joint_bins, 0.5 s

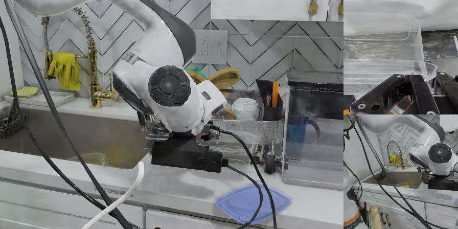R joints -14 4 -9 -130 78 130 -121, 596 -91 95, 59 54 -59, -67 74 2, 15. Camera 76 -760 442, 53 79 -32, 83 -56 0

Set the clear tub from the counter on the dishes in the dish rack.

126 107 130 160 76 102 187 0
